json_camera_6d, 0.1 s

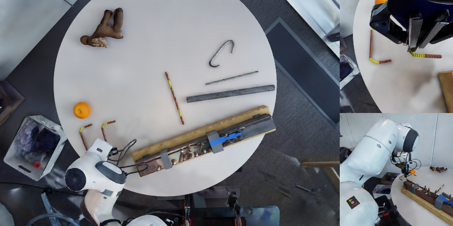R -268 157 1058, 3 -11 99, 97 -24 -6, 8. Camera 1100, -1 13 -99
{"arm": {"position": [-0.268, 0.157, 1.058], "rotation": [-0.242, -0.965, -0.103, 0.970, -0.237, -0.056], "gripper": 0.008}}

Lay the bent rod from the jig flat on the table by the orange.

{"arm": {"position": [-0.283, 0.151, 1.084], "rotation": [-0.316, -0.942, -0.116, 0.949, -0.312, -0.055], "gripper": 0.000}}
